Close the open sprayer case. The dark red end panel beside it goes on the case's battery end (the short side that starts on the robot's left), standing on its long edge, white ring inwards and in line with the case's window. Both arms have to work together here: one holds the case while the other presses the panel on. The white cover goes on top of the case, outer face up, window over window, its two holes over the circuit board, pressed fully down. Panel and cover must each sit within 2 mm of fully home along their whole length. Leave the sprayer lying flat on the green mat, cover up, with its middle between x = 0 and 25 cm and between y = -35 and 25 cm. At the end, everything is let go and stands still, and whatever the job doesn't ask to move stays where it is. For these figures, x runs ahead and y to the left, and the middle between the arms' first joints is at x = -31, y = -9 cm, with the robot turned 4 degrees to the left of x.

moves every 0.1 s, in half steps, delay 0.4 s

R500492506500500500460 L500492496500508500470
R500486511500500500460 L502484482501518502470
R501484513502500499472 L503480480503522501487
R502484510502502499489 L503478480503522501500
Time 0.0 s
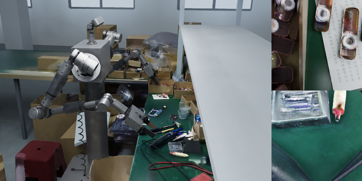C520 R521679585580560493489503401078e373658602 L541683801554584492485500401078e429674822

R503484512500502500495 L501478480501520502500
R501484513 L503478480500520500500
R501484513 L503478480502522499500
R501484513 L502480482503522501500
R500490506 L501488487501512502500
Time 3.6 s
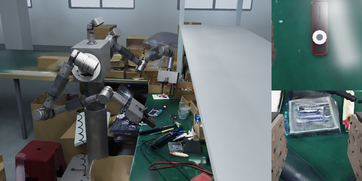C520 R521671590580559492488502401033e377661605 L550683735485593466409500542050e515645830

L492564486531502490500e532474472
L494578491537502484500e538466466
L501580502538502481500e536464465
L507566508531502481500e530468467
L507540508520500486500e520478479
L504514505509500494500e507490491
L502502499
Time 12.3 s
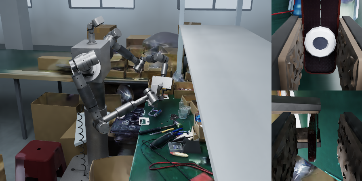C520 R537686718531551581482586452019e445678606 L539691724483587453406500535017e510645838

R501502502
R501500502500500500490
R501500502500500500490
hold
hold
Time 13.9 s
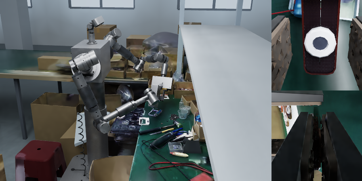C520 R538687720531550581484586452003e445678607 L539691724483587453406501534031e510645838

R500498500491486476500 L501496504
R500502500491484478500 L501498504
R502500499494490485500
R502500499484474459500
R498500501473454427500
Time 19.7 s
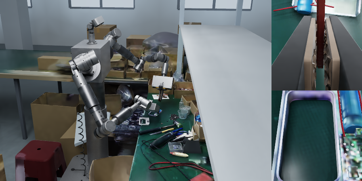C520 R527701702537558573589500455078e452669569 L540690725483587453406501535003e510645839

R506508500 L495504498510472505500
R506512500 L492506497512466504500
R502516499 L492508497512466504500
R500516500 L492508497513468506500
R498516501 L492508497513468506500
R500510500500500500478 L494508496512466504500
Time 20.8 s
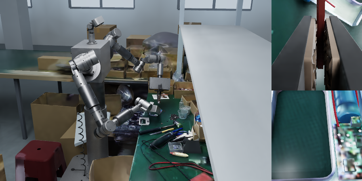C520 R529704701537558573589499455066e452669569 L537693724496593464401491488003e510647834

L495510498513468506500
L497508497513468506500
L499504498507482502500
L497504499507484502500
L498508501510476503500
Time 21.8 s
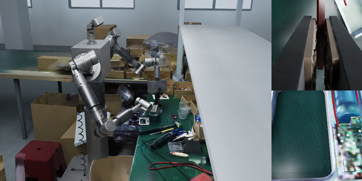C520 R529704701537558573589499455066e452669569 L535698724502599483422491438003e512651820

L500506500505486502500
L500506500505486502500
L500504500505486502500
L498504501505486502500
L497504499505488502500
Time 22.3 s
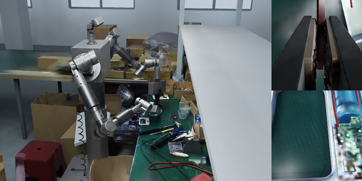C520 R529704701537558573589499455066e452669569 L535699724501599490434493425003e513652815

L499504498505488502500
L500504500505486502500
L500504500505484502500
L500504500505484502500
L500504500504488500500
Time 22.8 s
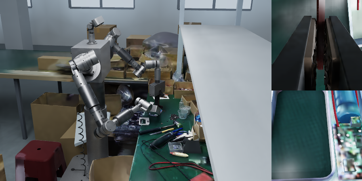C520 R529704701537558573589499455066e452669569 L534700724500600495444496417003e513652811

hold
hold
hold
hold
L499506496
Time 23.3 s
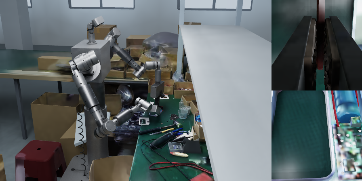C520 R529704701537558573589499455066e452669569 L534701724499600499454499411003e513653808

L497512493
L499508496
L499508496500496500500
L498510494
L498508494
L498504494
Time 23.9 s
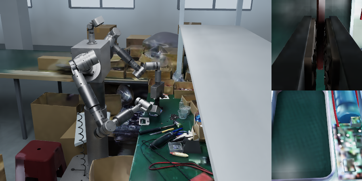C520 R529704701537558573589499455066e452669569 L534703723499600499454499411003e512653807

L494502491
L494502491
L496500491
L497500493
L497500493
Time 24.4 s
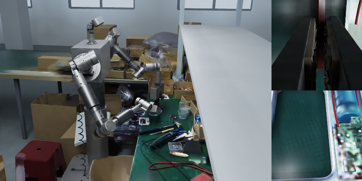C520 R529704701537558573589499455066e452669569 L534704722499600499456499410003e512654806

L497500493
L498500494
L496500495
L496502495
L499502496
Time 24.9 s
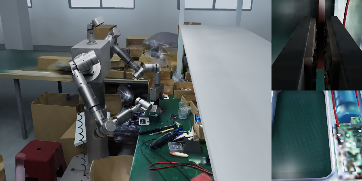C520 R529704701537558573589499455066e452669569 L533704720500600500457500410003e512654805

L498500494
L497500493
L497500493
L497500493
L494500491
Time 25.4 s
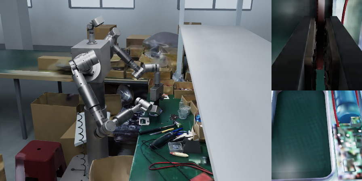C520 R529704701537558573589499455066e452669569 L533705720500600500457500410003e512654804

L494500491
L496502491
L496502489
L498500494
L498500494
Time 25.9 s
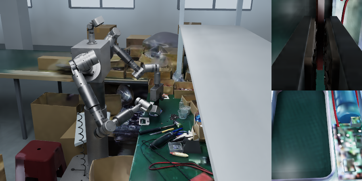C520 R529704701537558573589500454066e452669569 L534705720501600501457501410003e512654803

L498500494
L498500494
L496500495
L497500497
L499500496
L498502494
L498500494
L498500494
L498500494
L499500496
L499500496
L501500504
L505500513
L506500509498500501519
L501502504500500500519
L500502500500500500506
hold
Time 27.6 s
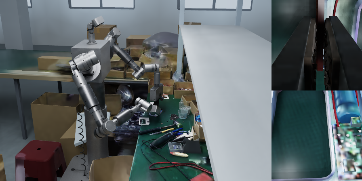C520 R529704701537558573589499455066e452669569 L533705719500600500457500410003e512654803

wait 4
L500488500
L500476500
R500500500500500500514 L501474502500500500540
R500500500500500500513 L503476501500500500540
R500500500500500500506 L505478502500500500538
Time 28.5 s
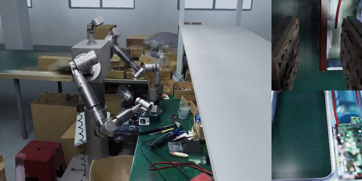C520 R529704701537558573589499455066e452669569 L533705719500600499457499410022e512654804

L508478503500500500517
R500490500 L508478503500500500505
R500482500 L508478503
R500480500 L510480505
R500478500 L512480504
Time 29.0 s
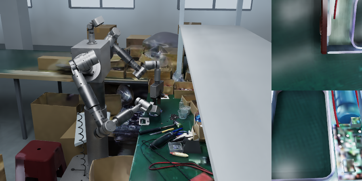C520 R529704701537558573589499455078e452669569 L533699720500600499456499410076e513652803

R498478494498494501500 L512480504
R497478488496488501500 L514480503
R498478484494486502500 L514480503
R496478484494486502500 L514482503
R496478484494488502500 L514482503
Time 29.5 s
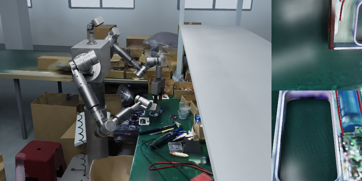C520 R527701702536558573590500456078e454669568 L536693720500600499456499410078e516650803

R496478484494488502500 L514482503
R496478484494486502500 L515482505
R497478486494486502500 L515484505
R499486492498492501500 L510490503
R501496497 L503496501
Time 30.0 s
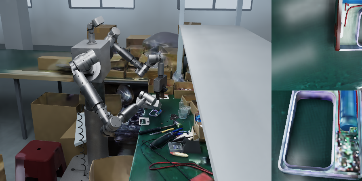C520 R526695698526562574594500467078e462663564 L539688721500600499456499410078e518648802

hold
hold
hold
R499492477e488496485
R492474415501500504500e450486444
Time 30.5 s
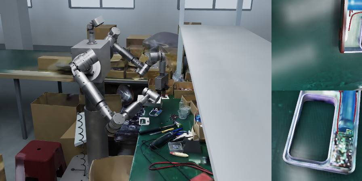C520 R526691696520564574597500474078e465659559 L542686722500600499456499410078e519646802

R476450351504500505500e406468402
R451436315501498504500e374446382
R429430319498492501500e369426386
R422436356497488497500e389422408
R440458414497490497500e429442444
R473484465e472474479
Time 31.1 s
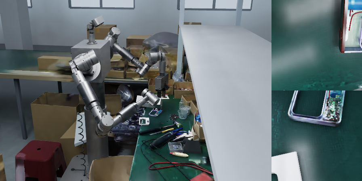C520 R522684675518563575597502476078e454655549 L542686722500600499456499410078e519646802

R495498493
hold
hold
hold
R506516510e508512510
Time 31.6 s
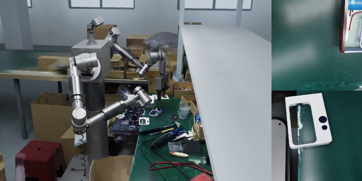C520 R509672649514564575598499482078e434643532 L542686722500600499456499410078e519646802

R518556545503494501500e528546538
R520602589503488501500e547576572
R505628623501482502500e555586592
R485620626498478501500e554574593
R480580592499482498500e536546565
R490530540499492498500e515518528
R497504510
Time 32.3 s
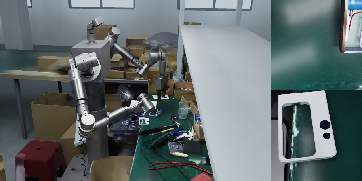C520 R512691665507564576600500490078e440653542 L542686722500600499456499410078e519646802

hold
hold
hold
R506504498
R511510496
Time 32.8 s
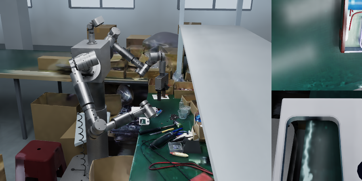C520 R509702677501565576600500498078e446661552 L542686722500600499456499410078e519646802

R508514499
R502514499
R500512500
R500514500
R500508500500500500479
R498502501500500500479
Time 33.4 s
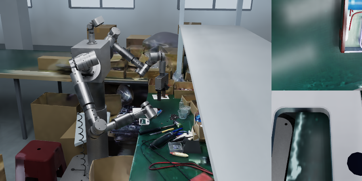C520 R511703676502565576600500498078e446661553 L542686722500600499456499410078e519646802

R498500501500500500492
R500500500500500500492
R500500500500500500492
hold
hold
